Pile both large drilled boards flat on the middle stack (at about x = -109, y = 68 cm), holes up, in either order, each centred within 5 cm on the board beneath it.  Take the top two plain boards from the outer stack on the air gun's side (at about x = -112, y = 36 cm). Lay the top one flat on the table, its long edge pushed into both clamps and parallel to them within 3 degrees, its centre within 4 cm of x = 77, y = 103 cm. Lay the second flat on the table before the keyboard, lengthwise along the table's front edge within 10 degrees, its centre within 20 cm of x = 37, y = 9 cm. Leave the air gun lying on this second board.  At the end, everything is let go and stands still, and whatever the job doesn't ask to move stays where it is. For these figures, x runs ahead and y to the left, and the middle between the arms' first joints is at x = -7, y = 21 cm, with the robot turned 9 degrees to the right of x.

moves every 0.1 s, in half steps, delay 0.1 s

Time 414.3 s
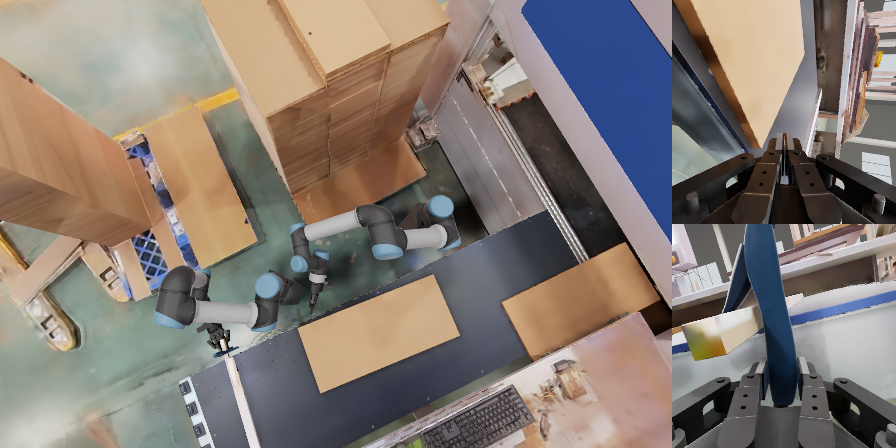C579 R354991183547500412414525454025 L466957233482535408493406466001

L625408615
L644406612
L658410605
L660418589
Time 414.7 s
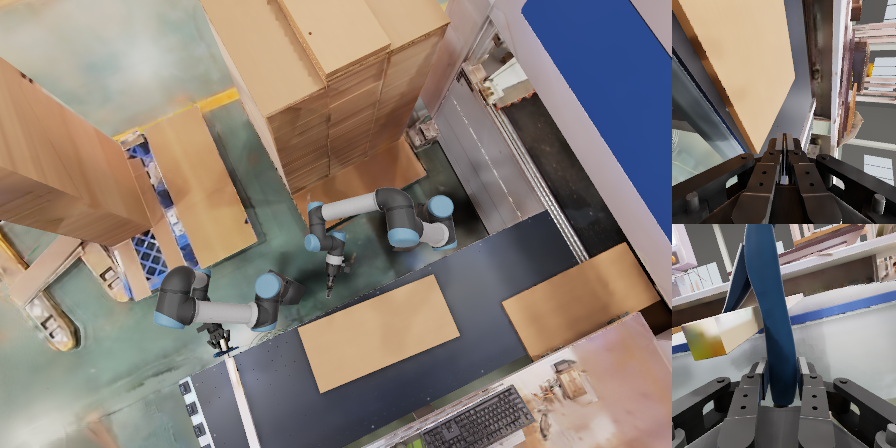C579 R354991183547500412414525454025 L489941253483536408494407464001

L654432571498502499499
L636448553496502500499
L606464536
L568478520
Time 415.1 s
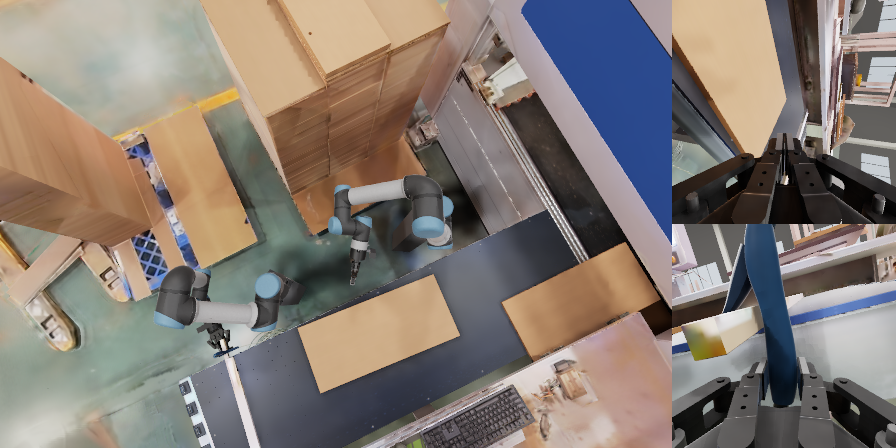C579 R354991183547500412414525454025 L516929266482535408493406466001

L531492509
L507498503
hold
hold
